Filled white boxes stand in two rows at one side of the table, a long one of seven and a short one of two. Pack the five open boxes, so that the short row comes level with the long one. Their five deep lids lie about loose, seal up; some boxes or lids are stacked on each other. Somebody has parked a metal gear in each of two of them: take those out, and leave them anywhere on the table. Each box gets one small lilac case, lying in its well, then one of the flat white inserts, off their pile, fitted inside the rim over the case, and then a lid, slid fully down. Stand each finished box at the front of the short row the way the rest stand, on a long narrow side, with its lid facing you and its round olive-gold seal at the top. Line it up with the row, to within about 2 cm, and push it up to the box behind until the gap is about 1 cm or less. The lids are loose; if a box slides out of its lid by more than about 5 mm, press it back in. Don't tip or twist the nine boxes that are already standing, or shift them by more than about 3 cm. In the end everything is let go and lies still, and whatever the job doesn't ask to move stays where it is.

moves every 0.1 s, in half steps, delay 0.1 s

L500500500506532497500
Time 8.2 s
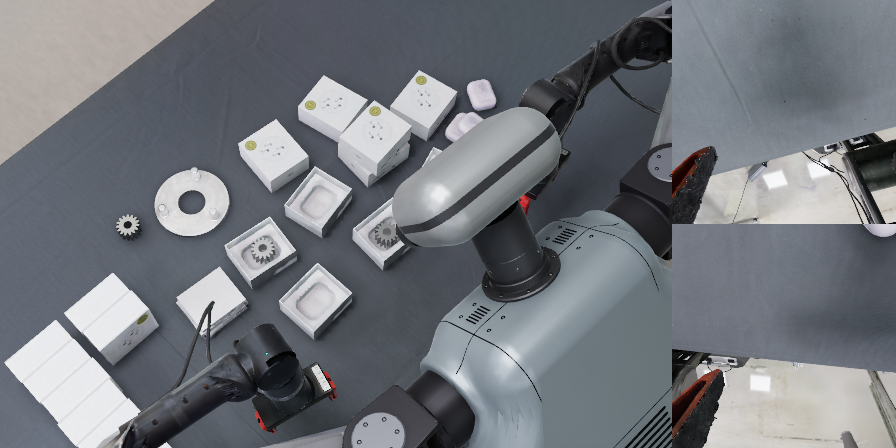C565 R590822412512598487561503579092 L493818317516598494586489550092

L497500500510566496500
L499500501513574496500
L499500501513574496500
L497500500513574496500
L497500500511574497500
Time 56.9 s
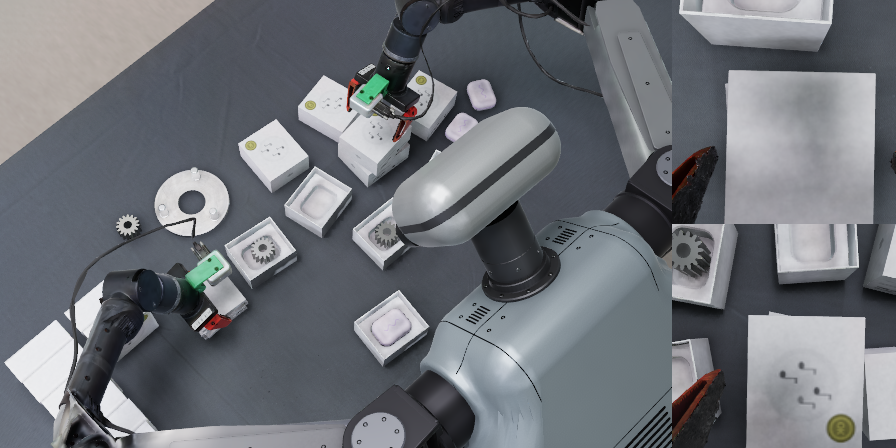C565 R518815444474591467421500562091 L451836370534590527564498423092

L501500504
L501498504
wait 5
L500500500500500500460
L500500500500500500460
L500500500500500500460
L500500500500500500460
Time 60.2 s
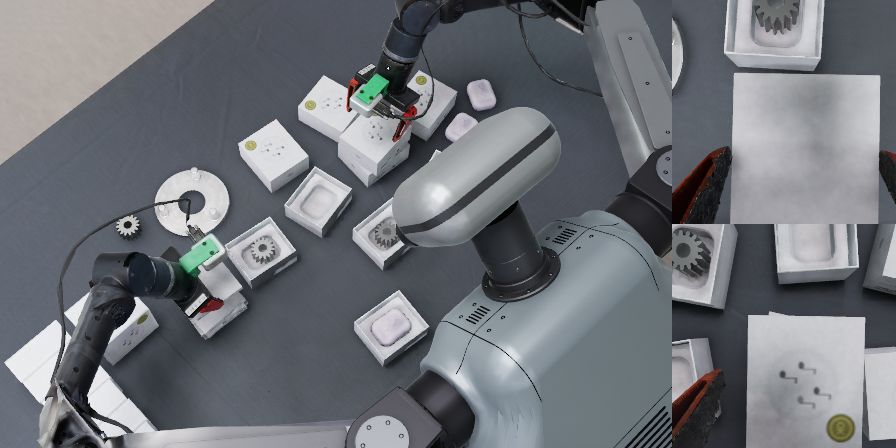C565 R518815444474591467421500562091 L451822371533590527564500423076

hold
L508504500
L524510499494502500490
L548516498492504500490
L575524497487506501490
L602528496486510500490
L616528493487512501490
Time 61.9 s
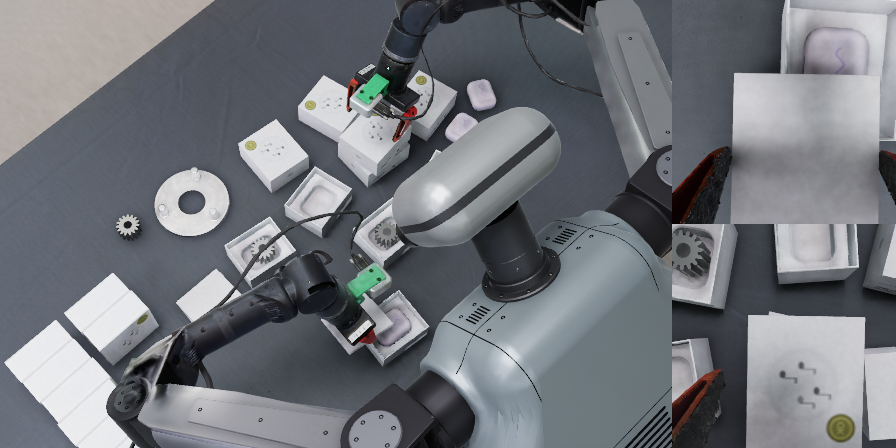C565 R518815444474591467421500562091 L517828358531594512562489422076

L554484489507500496490
L533490496506500497490
L517496500
L506500503
L504500501
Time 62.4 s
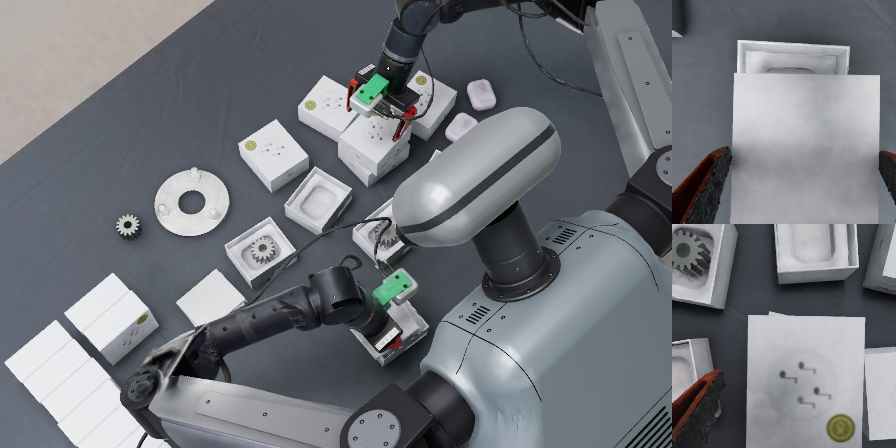C565 R518815444474591467421500562091 L524826356532594514562490422076

L503500503
hold
L503500503
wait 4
L504510504
L510528510
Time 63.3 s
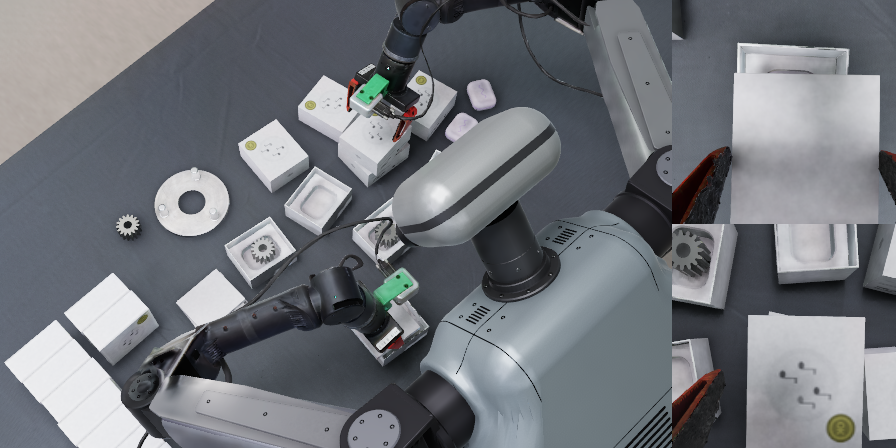C565 R518815444474591467421500562091 L524826356533593515562491422076

L511534511500500497490
L507520507
L499506504
hold
hold
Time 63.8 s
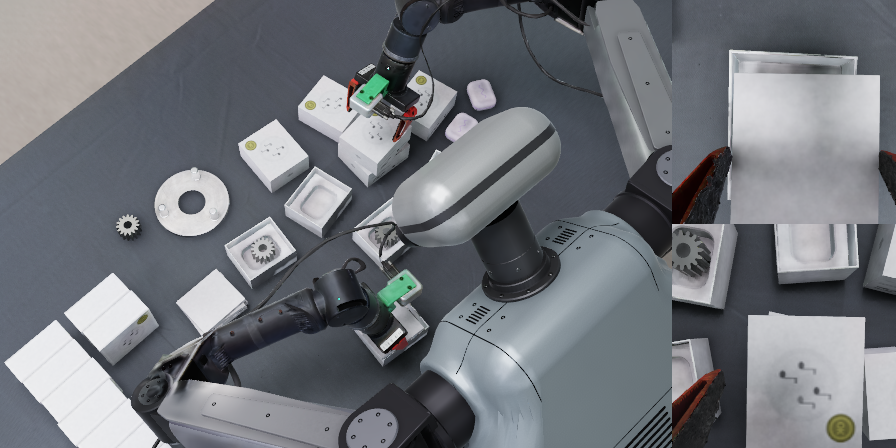C565 R518815444474591467421500562091 L526831357534593515562490422076

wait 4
L503506503
L506510506
L508514506
L508514506
L507508507
L504502507
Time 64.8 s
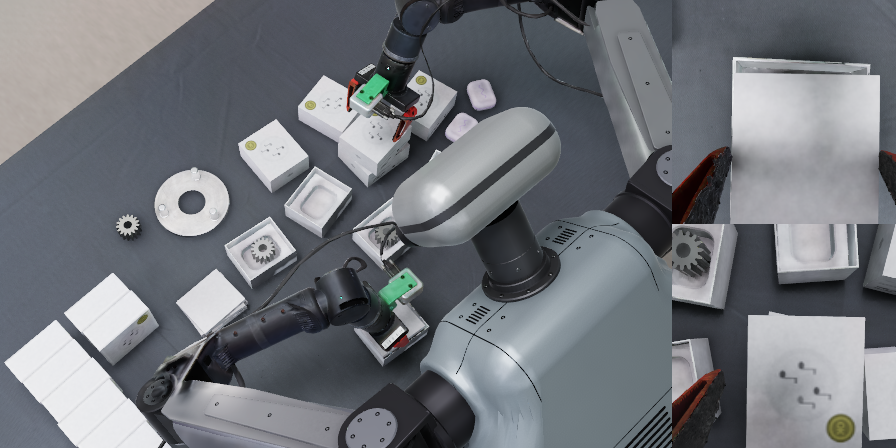C565 R518815444474591467421500562091 L527833359534593515562490422076

L504500507
L506500506
L506500509
L506500509
L504502504503502503490
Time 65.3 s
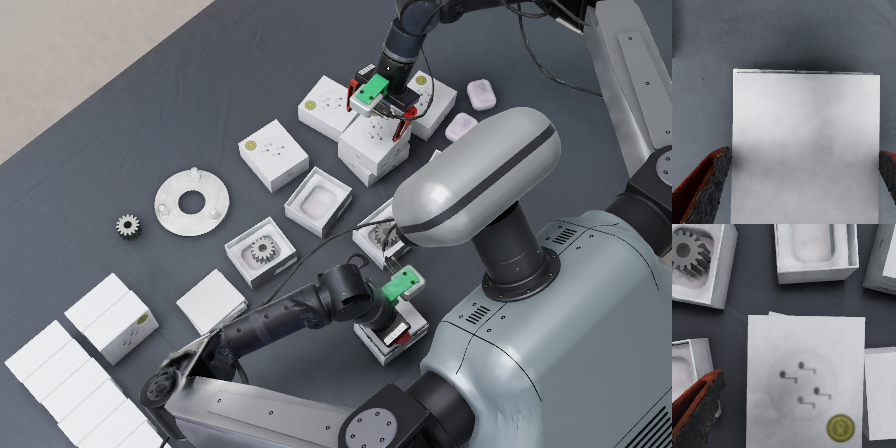C565 R518815444474591467421500562091 L528834361534593515562490422076

L501504501507504507490
L501506499508504509490
L506506494510502507490
L506504494507502502490
L506502492504502496490
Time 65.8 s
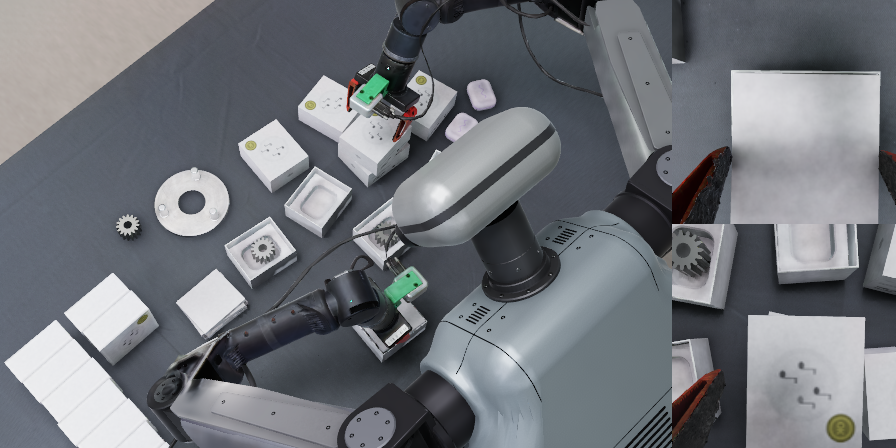C565 R518815444474591467421500562091 L528835362529593521561499421076

L503502494503500494490
L502504493503500494490
L502502493503500494490
L499500493
L499502493503500494490
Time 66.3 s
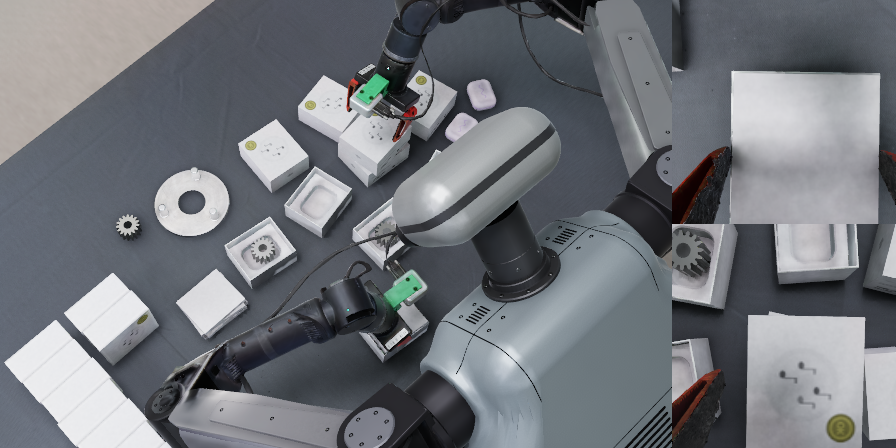C565 R518815444474591467421500562091 L528835362533591525561499421076

L499502493503500494490
L497502491500500497517
L499502493499500499517
L500500494500500500515
L500500494
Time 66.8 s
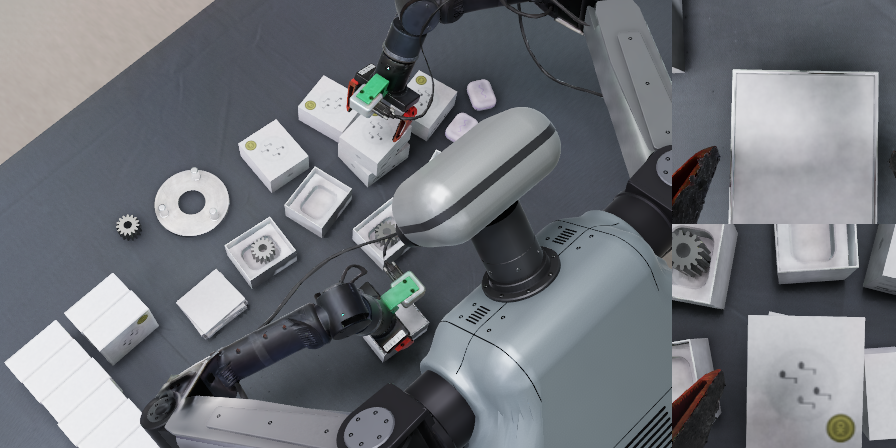C565 R518815444474591467421500562091 L528835362535590526561499421091

L502500493
hold
hold
L500488500
L500476500
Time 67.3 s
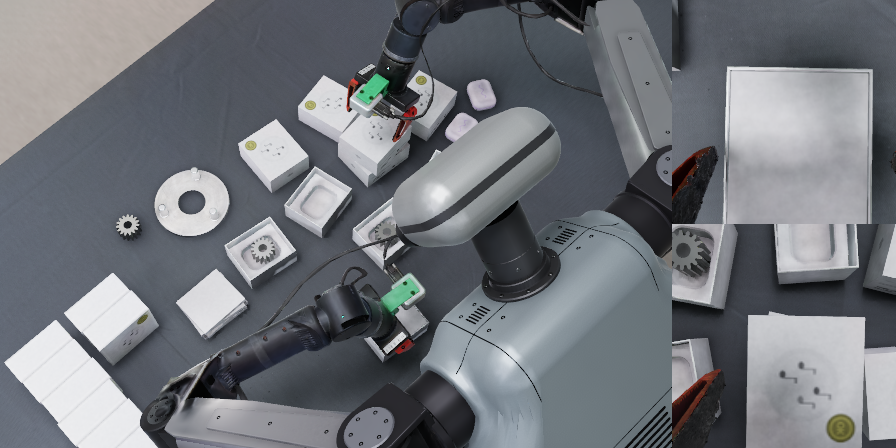C565 R518815444474591467421500562091 L528835361535590526561499421091

L500468503
L501480501
L503480500
L504474499
L503466500
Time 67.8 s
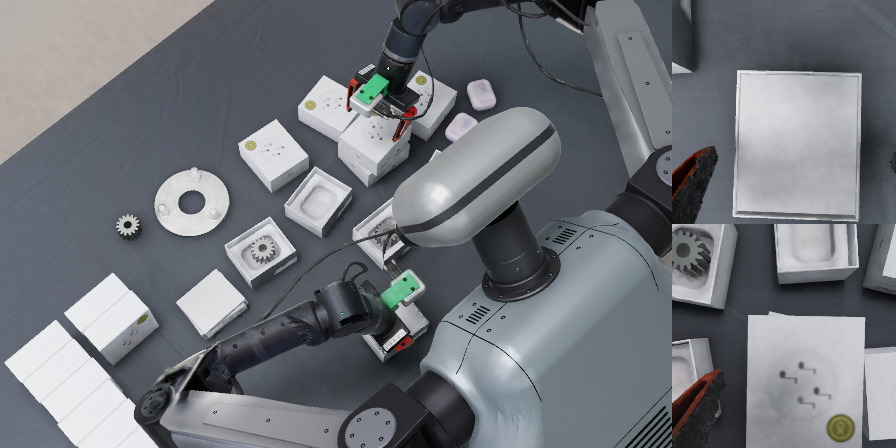C565 R518815444474591467421500562091 L527829361535590526561499421091

L503466500
L503468500
L504476501
L503488500
L504496499
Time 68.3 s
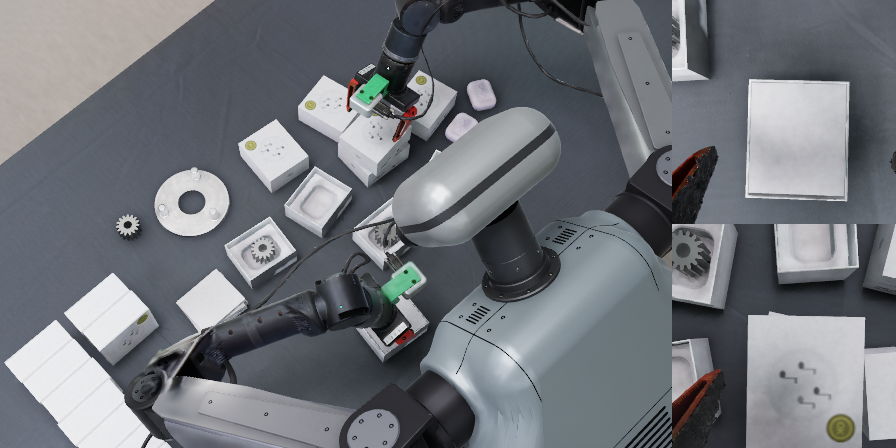C565 R518815444474591467421500562091 L527823361535590527561500421091

hold
hold
hold
hold
hold
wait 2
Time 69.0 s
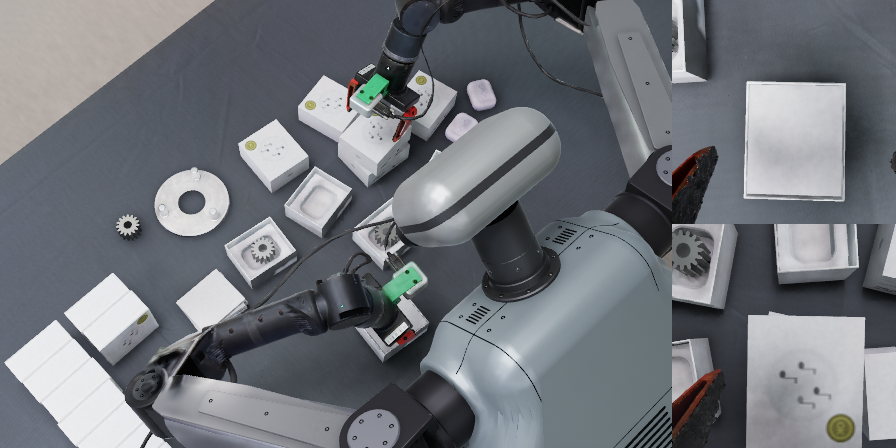C565 R518815444474591467421500562091 L528823361535590526561499421091

hold
L490500496496494499500
L462502481487478496500
L424504462480456491500
L392502443473434487500
L378494429469420485500
L378486424470414484500
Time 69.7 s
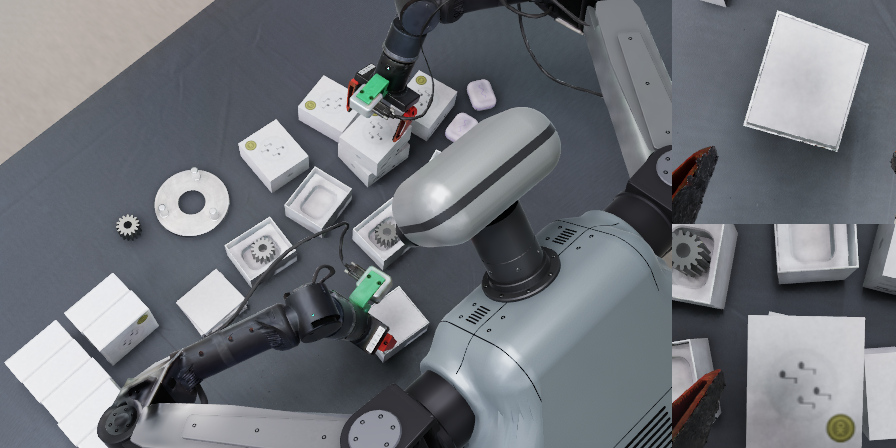C565 R518815444474591467421500562091 L512822351534591523586479453091

L389478424473416481500
L406474430479422481500
L429476444486434486500
L455484463492458491500
L479492484497482497500
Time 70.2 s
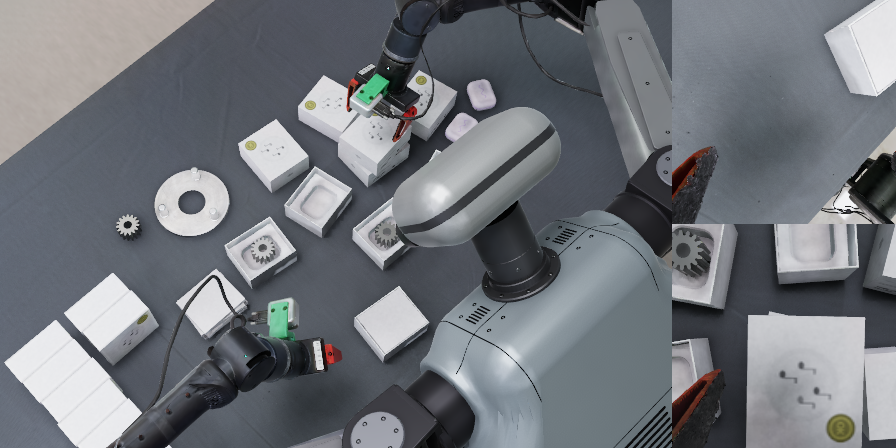C565 R518815444474591467421500562091 L493817336532591527592463513091

L494498497
hold
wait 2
R504514501506500506500
R508534500514502517500
R516538493514502520500
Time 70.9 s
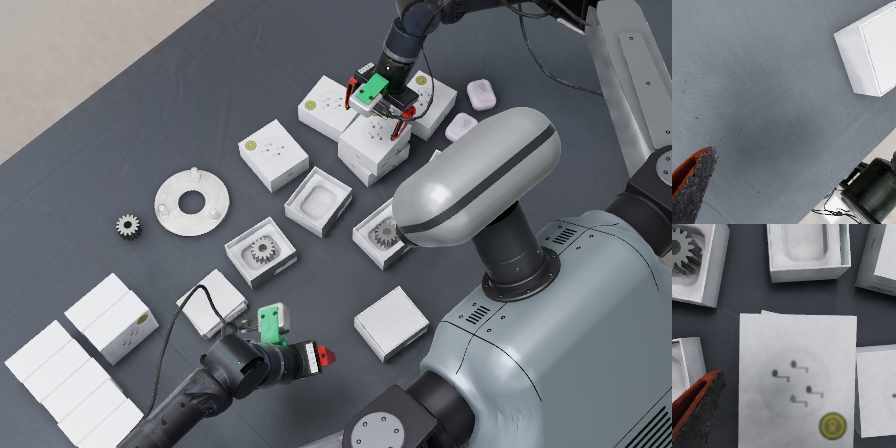C565 R517816445467590473422490562091 L492817336532590528592463515091

R523530492506500509500
R517516497
R506506500
R503504497
R501504496
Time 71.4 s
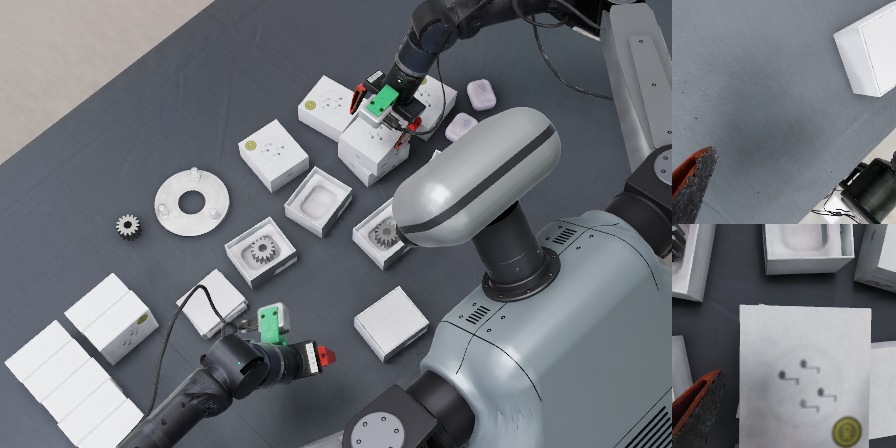C565 R519820444464590475423486562091 L492817336532590528592463515091

R503502497
R501502499
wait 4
R500508500
R501516499
R501522499
R503522497
R496516501
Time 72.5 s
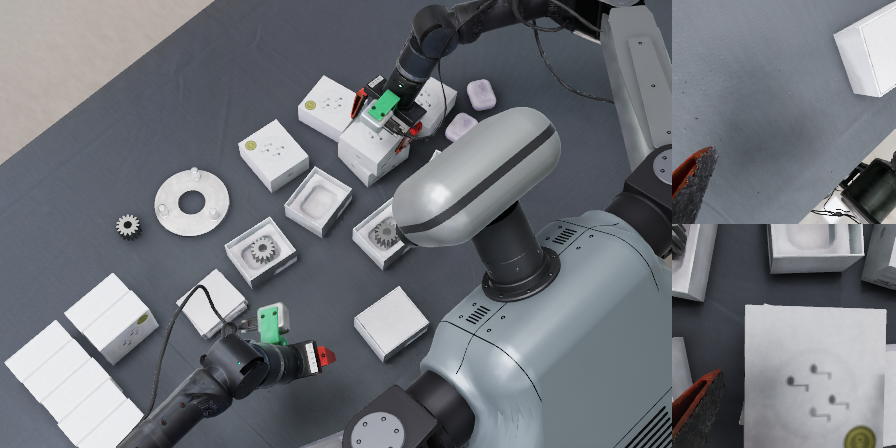C565 R520823443464590475423486562091 L492817336532590528592463515091

R491508508
R486504511
R483502508
R487506504499500499500
R493508501497500497500
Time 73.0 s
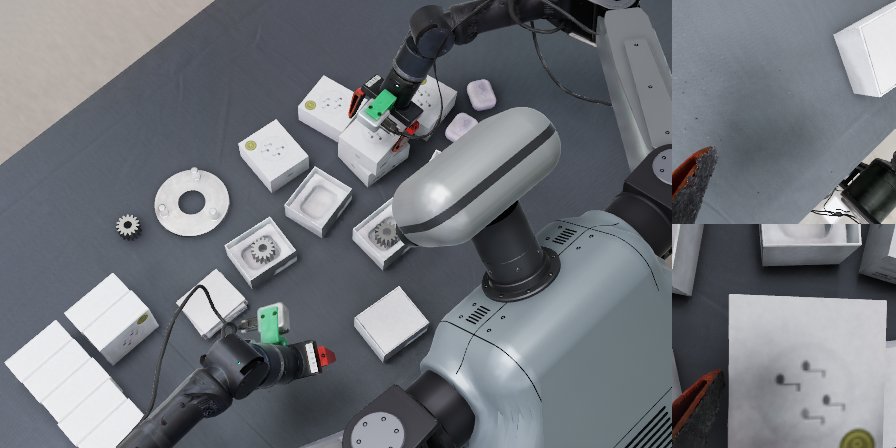C565 R518825446464590475423486562091 L492817336532590528592463515091

R496510501496500496500
R497512500496500493500
R499514499494500491500
R499512496493498490500
R500512494492498489500
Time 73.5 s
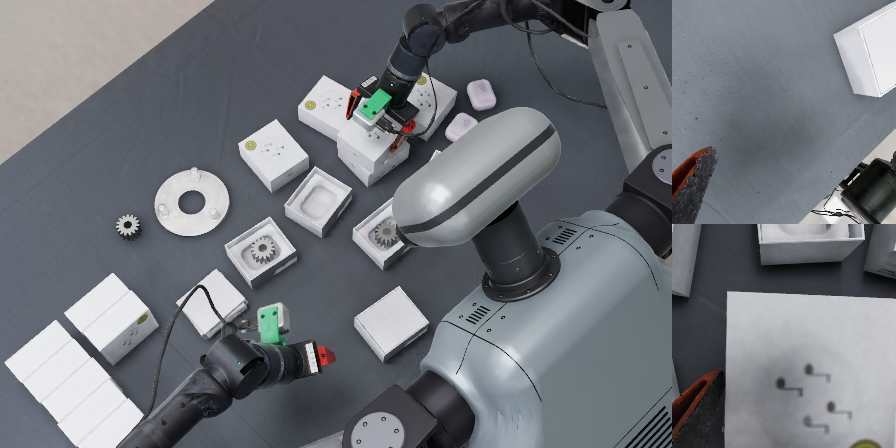C565 R518827446469590471422493563091 L492817336532590528592463515091

R499510496492500489500
R497508497493500493500
R497504497497500497460
R499502499499500499460
R500502497500500500460
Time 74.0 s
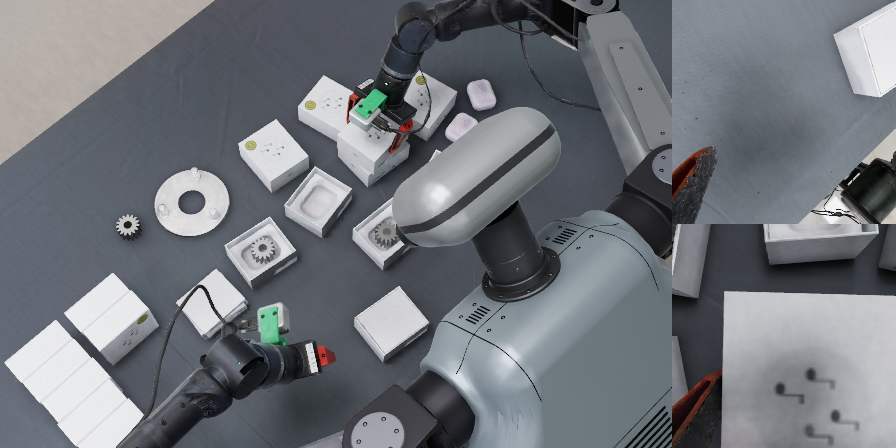C565 R518829446473590467422499563088 L492817336532590528592463515091

R500502497500500500460
R501502499500500497460
R500490500
R500476497
R500472500
